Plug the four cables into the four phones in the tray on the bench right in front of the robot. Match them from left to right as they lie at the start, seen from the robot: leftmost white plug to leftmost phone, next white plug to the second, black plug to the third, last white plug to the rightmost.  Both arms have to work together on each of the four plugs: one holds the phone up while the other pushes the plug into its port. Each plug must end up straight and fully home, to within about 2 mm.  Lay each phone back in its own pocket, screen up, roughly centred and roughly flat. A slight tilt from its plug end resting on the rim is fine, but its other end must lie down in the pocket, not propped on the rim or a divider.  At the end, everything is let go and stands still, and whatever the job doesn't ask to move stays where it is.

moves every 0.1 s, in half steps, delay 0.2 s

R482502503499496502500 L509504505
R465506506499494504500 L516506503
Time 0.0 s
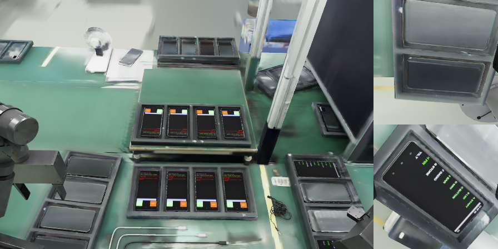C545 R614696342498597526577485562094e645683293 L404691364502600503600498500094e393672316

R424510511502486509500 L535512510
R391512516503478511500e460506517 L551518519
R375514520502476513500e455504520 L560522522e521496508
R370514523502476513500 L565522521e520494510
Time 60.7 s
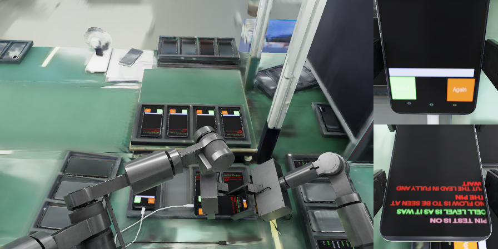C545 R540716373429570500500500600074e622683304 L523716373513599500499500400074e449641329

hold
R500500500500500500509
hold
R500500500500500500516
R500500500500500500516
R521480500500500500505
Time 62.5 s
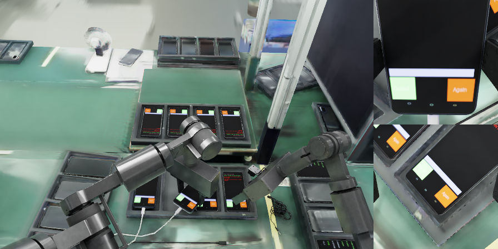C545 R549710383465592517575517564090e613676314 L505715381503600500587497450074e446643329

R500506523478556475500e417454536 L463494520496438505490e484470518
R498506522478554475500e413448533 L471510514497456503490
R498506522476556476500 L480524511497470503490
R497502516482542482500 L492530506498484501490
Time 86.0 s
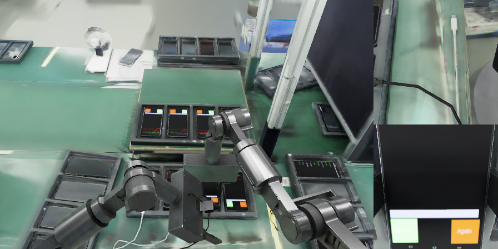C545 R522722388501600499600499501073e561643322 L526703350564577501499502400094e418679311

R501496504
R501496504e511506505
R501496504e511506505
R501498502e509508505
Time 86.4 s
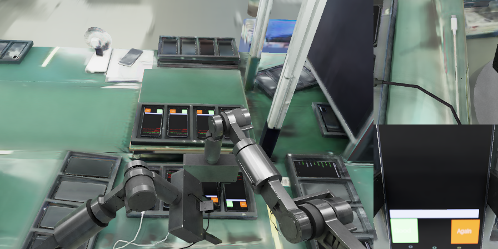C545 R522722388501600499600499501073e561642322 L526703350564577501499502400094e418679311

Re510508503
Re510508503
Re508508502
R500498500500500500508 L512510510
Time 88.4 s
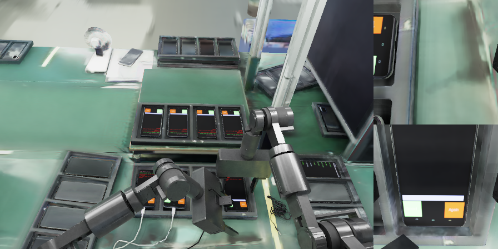C545 R547719390499600500600501500090e575658321 L541717363564577501499501400094e429673315

Le491498504
hold
hold
hold
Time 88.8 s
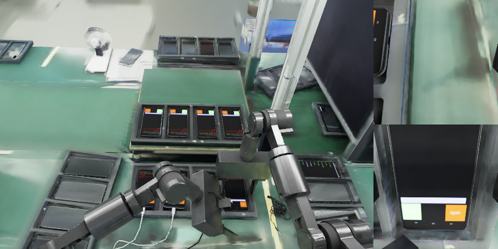C545 R547720390499600500600501500090e575658320 L540719362564577501499501400094e429674315

hold
R499506502 L501500502499498498500
R501512502
R501510502 L495510496
R500508500 L492518491
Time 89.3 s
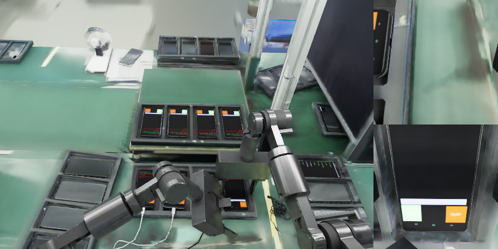C545 R547721390499600500600501500090e575658320 L541718362565576501499502400094e428674315

R500508500 L494516486
R500506500 L497512482
L498512491
L499514498
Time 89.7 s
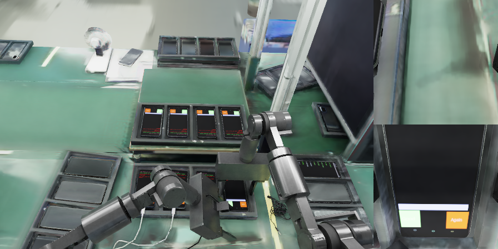C545 R547722390500600500600500500090e575659320 L539721360565576501500501400094e427676313

L500508500
hold
hold
hold
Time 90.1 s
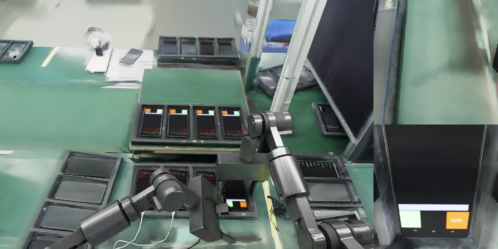C545 R547722390500600500600500500090e575659320 L539722360565576501500502400094e426677312

L501500502
R500502500 L500498506
L499498510
L499500510
L499500510
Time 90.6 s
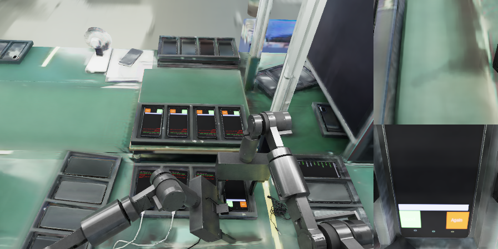C545 R547722390500600500600500500090e575659320 L539723360565576501500501400094e427676313

L499500512
L500500513
L500500513
L500500492
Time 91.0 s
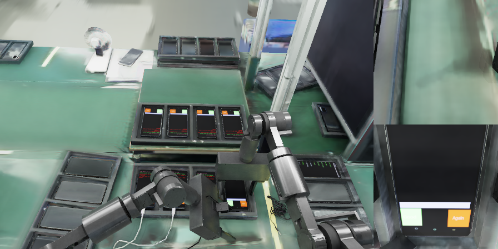C545 R547722390500600500600500500090e575659320 L540722362565576500499501400093e427676313

L500502471
Re510506501 L499502481
Re510506501 L499502496
hold
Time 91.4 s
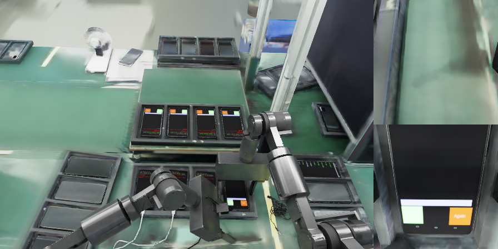C545 R547722390500600500600500499090e575659320 L539723360565576501500502400093e427677312

hold
hold
L508498500
R500500500502500501500 L515496500
L518496501
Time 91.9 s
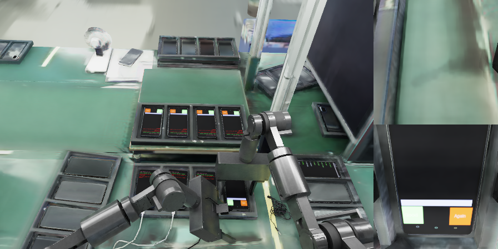C545 R547722390500600500600500499090e576659320 L539723360565576501500502400093e427677312

L522498502
L514500508
L503500518
L500500515
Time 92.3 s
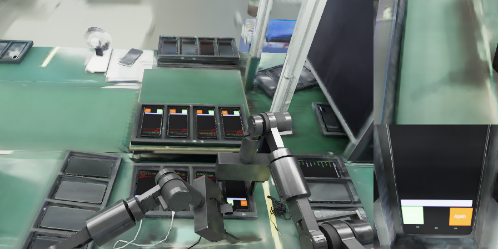C545 R547722390499600501600501499090e576660320 L543723360565576501500501400094e430676313

L502498509
L501498504
hold
hold
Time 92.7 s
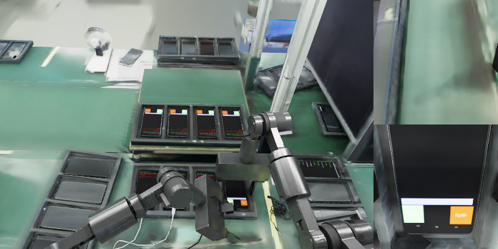C545 R547722390499600501600501499090e576660320 L543724361565576500500500400093e431674314

hold
L499498504
L501496504
L501490504
L501482504
L501478504
L501474504
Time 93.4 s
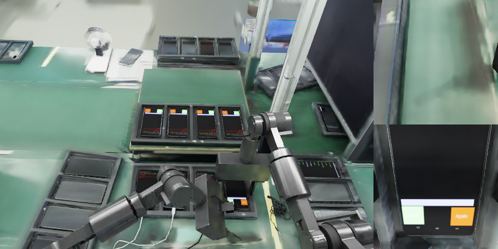C545 R547722390499600501600501499090e576660320 L543722361564576499500499400093e431674314

L501476504
L501480504
L499490504
L499496504
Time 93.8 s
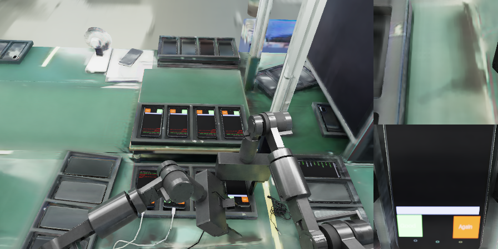C545 R547722390499600501600501499090e576660320 L543717361564576499500499400093e431672315

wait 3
R502500501
R504500499
R504500499500500500478
R500500500500498500478
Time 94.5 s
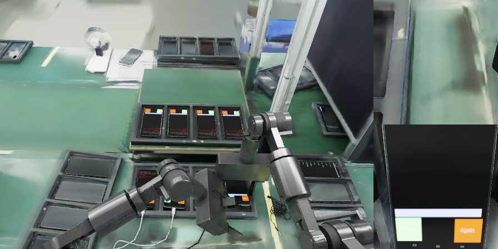C545 R547722390499600501600501499090e576660320 L543717362565576500500499400093e431672316

R498500499500498500491
R500500500500500500494
R502500501500500500494
R500502500500500500494
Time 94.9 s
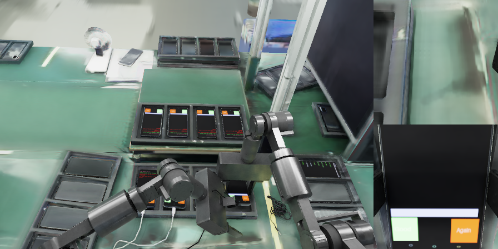C545 R548722390499600501600501500074e577660320 L543716362565576500500500400093e431672316

R500502500500500500489
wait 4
R499496498 L498496493
R500494494 L494494484
R500472494 L497490466500500500496
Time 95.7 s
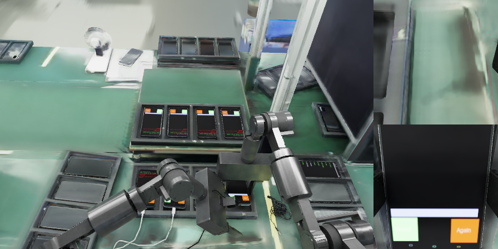C545 R548722390499600501600501500074e577660320 L543716362565576500500500400093e431672316

R497452495 L504484449500500500495
R501464488502522499490 L506494450500500500481
R507482475502546499490 L504506451499500498482
R512496466502556499490 L503512453499498498475
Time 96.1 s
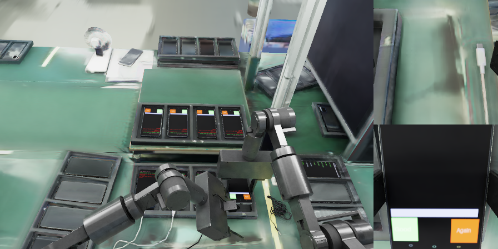C545 R548715389500600502600500493074e576661319 L544712354566576501500501400079e429676312

R513502464502560499490e502536473 L504512457499498498479
R513504462502564499490e503534474 L505510462501500498479
R515504463502562499490 L503510468501500498484e511528462
R515502463502562499490 L501506482498500499494e513522468
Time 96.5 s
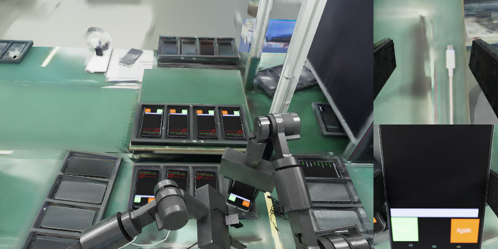C545 R550715381502600503586500449074e574667313 L545715345567574502501501400046e428681307

R515502463503564497490 L500502494
R513500462503564497490
R513502462502562499490e504522478
R513502462502564499490e509522482
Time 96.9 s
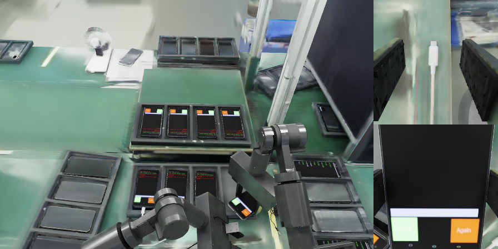C545 R554716373505600503551500414074e572673307 L544716342566575501501500400041e429684303

R514502465502562499490
R512500472502548499490
R508500479502534499490 Le507506492
R503500488501518498490e518508501 L506508500e510506488
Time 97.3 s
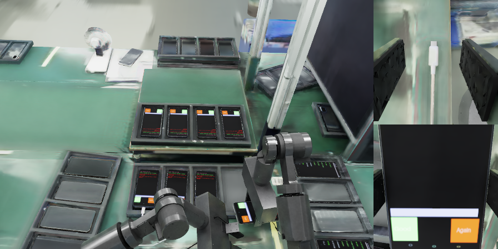C545 R557716366508600502509501400074e572676303 L544716342567575501501500400041e430684302

Re528506512 L511516499
R505500504 L508518500
L508514500
L504508499
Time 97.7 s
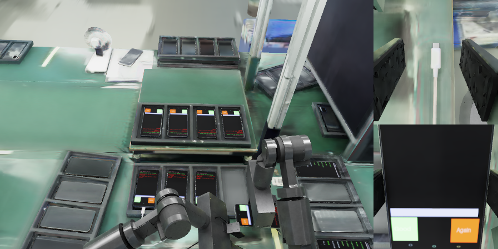C545 R557716364509600502501501400074e573677302 L546718343567575501502500400041e431685302

Re511502505
Re511502505
hold
hold
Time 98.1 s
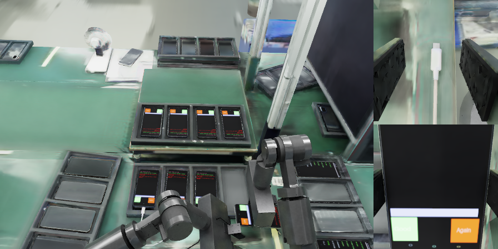C545 R557716364508600502501502400074e574677303 L546719343567574501502500400041e431685301

hold
hold
L502510499500500500488
L507518496501500498488
L506522495500500500484
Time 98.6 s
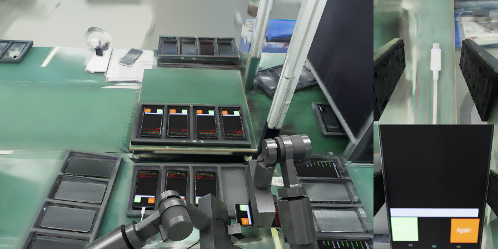C545 R557716364508600502501502400074e574677303 L546720343567574501502500400034e432685301

L506524495500500500486
L505520497500500500494
L502516499
L502510501
